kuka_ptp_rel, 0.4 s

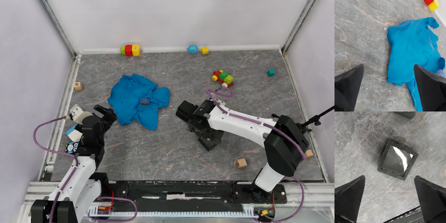R joints 51 95 68 -61 29 79, 221 -109 79, 40 -28 -87, -49 -87 6, 85. L joints -3 47 13 11 -18 -42, 289 320 99, 88 27 -38, 45 -73 52, 85. Camera -168 11 945, 50 4 -87, 1 -100 -4

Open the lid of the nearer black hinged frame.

R: PTP_REL {A1 4.17, A2 5.54, A3 3.08, A4 -8.63, A5 2.40, A6 22.60}
